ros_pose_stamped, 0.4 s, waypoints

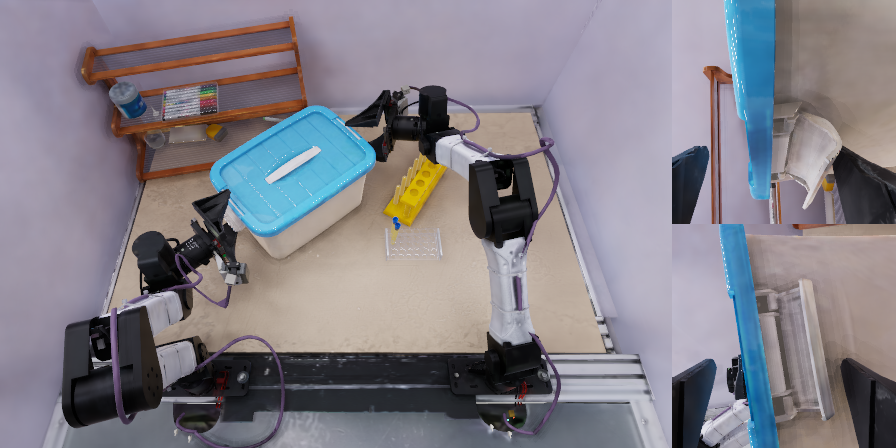R 520 -24 163, 28 94 -19, -6 -18 -98, 87. L 312 241 173, 67 -74 -6, -8 1 -100, 87. Camera -143 6 898, 50 2 -87, 0 -100 -2
right_pose: {position: {x: 0.5204, y: -0.0238, z: 0.1630}, orientation: {x: -0.762, y: 0.112, z: -0.092, w: 0.631}}
right_gripper: {position: 0.0872}
left_pose: {position: {x: 0.3116, y: 0.2411, z: 0.1726}, orientation: {x: -0.280, y: 0.672, z: -0.646, w: 0.229}}
left_gripper: {position: 0.0873}

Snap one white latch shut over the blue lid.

right_gripper: {position: 0.0884}
left_pose: {position: {x: 0.3079, y: 0.2518, z: 0.2053}, orientation: {x: -0.275, y: 0.670, z: -0.646, w: 0.239}}
left_gripper: {position: 0.0876}
